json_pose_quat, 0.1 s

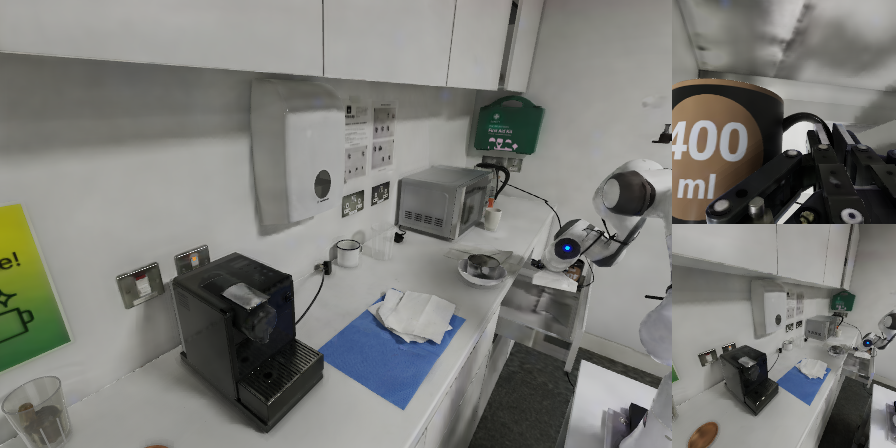R 669 337 -49, 77 19 -61, -24 97 -1, 10. Camera -785 232 600, 71 60 -36, 65 -76 0
{"arm": {"position": [0.669, 0.337, -0.049], "rotation": [0.441, -0.110, 0.889, 0.050], "gripper": 0.010}}

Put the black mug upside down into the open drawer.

{"arm": {"position": [0.675, 0.338, -0.100], "rotation": [0.449, -0.099, 0.887, 0.052], "gripper": 0.000}}
